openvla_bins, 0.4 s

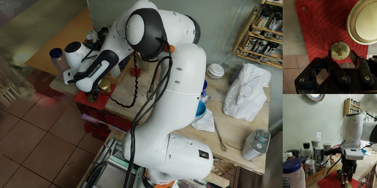R -272 11 1034, 0 58 81, 90 36 -25, 52. Camera 878, 0 -58 -81

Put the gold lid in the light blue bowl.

128 128 129 128 128 128 34
